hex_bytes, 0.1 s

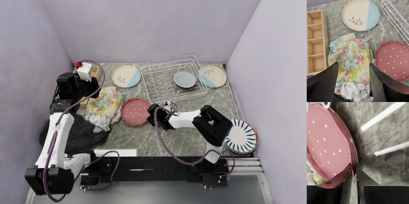R -8 932 448, -26 76 59, 66 59 -47, 9. L -280 675 499, 23 43 87, 97 0 -25, 54. Camera 955, 2 85 52, 100 -2 0

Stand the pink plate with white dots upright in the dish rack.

7F97EB7D4800800800FFF800800800800800800607
